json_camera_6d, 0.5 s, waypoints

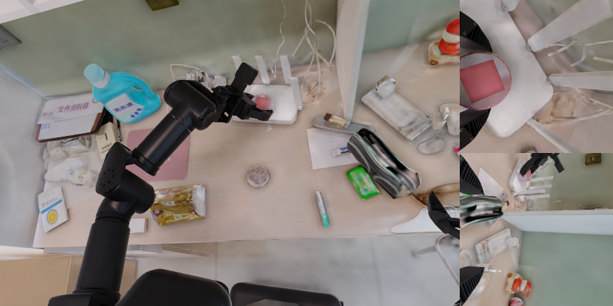R 457 55 637, -19 -73 66, 91 -37 -16, 94. L 108 -154 1027, 63 -7 77, 63 63 -46, 76. Camera 939, -29 -36 -89
{"right": {"position": [0.457, 0.055, 0.637], "rotation": [-0.361, -0.570, -0.739, 0.914, -0.374, -0.158], "gripper": 0.094}, "left": {"position": [0.108, -0.154, 1.027], "rotation": [0.448, -0.777, -0.442, 0.632, 0.625, -0.458], "gripper": 0.076}}

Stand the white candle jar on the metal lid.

{"right": {"position": [0.457, 0.055, 0.637], "rotation": [-0.361, -0.570, -0.739, 0.914, -0.374, -0.158], "gripper": 0.094}, "left": {"position": [0.087, -0.103, 0.968], "rotation": [0.531, -0.684, -0.500, 0.509, 0.729, -0.457], "gripper": 0.035}}
